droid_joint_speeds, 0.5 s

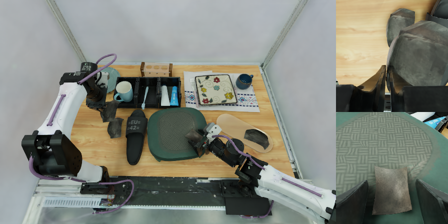R joints 51 37 8 19 4 -3, 189 -91 139, 66 72 -19, 75 -66 7, 64. L joints 2 86 79 -63 -2 6, 300 326 180, 33 5 -94, -4 -100 -7, 6. Camera -112 13 856, 51 2 -86, 2 -100 -1

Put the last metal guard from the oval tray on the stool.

[-1.27, 0.14, 1.01, -1.58, -1.14, -0.75, 0.68, 0.55, 0.22, -0.25, 0.54, -0.01, 0.20, 1.00]
